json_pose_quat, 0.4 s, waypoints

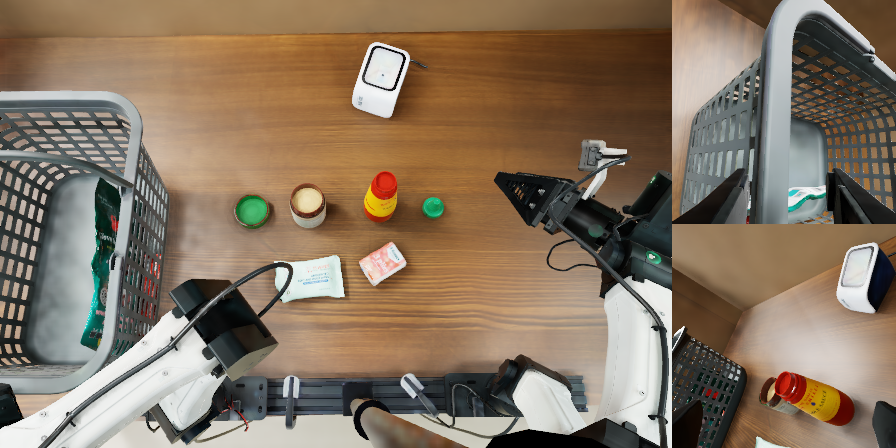R 300 -230 257, 67 70 -26, 32 -58 -75, 90. L 11 453 303, 53 64 -55, 73 0 69, 36. Camera 27 34 908, 31 0 -95, -1 -100 0
{"right": {"position": [0.300, -0.230, 0.257], "rotation": [0.456, -0.794, 0.032, -0.401], "gripper": 0.090}, "left": {"position": [0.011, 0.453, 0.303], "rotation": [0.021, 0.527, 0.707, 0.471], "gripper": 0.036}}

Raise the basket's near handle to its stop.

{"right": {"position": [0.299, -0.230, 0.257]}, "left": {"position": [0.015, 0.454, 0.298], "rotation": [0.027, 0.522, 0.709, 0.474]}}
